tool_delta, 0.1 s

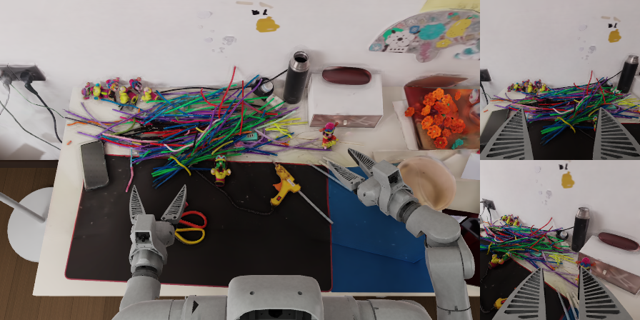R 268 1055 452, -47 48 74, 84 -1 54, 59. L -225 1038 360, -1 36 93, 100 1 1, 119. Camera 1256, -1 92 39, 100 1 0

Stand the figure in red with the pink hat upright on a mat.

R524519545524493482502 L500500500500500500499
